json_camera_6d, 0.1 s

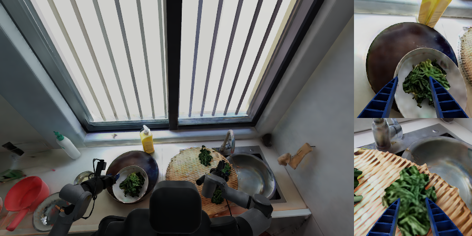R 329 384 1167, 52 -1 85, 82 29 -50, 43. L -377 346 982, 23 1 97, 97 -9 -23, 53. Camera 1367, 1 -69 -73
{"right": {"position": [0.329, 0.384, 1.167], "rotation": [0.242, -0.957, -0.157, 0.817, 0.289, -0.499], "gripper": 0.043}, "left": {"position": [-0.377, 0.346, 0.982], "rotation": [-0.087, -0.996, 0.031, 0.969, -0.092, -0.228], "gripper": 0.053}}

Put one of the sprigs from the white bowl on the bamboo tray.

{"right": {"position": [0.352, 0.383, 1.135], "rotation": [0.262, -0.955, -0.141, 0.820, 0.297, -0.490], "gripper": 0.045}, "left": {"position": [-0.335, 0.381, 1.001], "rotation": [-0.273, -0.942, 0.197, 0.936, -0.307, -0.173], "gripper": 0.052}}
